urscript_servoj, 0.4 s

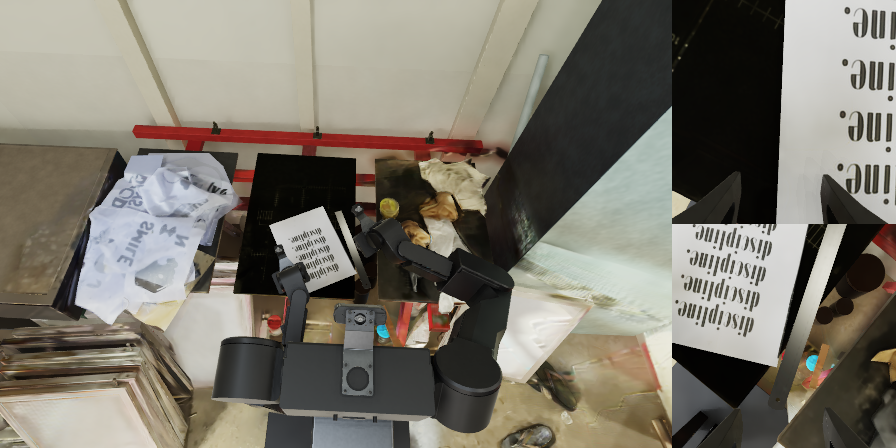R joints -55 25 65 -111 -51 -33 87, 426 -29 212, 31 28 -91, 65 -76 -1, 41. L joints 2 5 -7 107 -12 32 -86, 370 194 49, 40 12 -91, 46 -89 8, 43. Camera -123 47 1238, 51 1 -86, 5 -100 2
servoj([-0.9576, 0.4383, 1.1368, -1.9424, -0.8929, -0.5778, 1.5121]) # right
rq_move(149) # right
servoj([0.0372, 0.0876, -0.1252, 1.8694, -0.2081, 0.5569, -1.5030]) # left
rq_move(145) # left

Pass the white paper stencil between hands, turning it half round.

servoj([-1.0249, 0.4670, 1.2215, -1.9521, -0.9570, -0.6247, 1.4568]) # right
rq_move(147) # right
servoj([0.0177, 0.0754, -0.1623, 1.8225, -0.1657, 0.6003, -1.4621]) # left
rq_move(146) # left
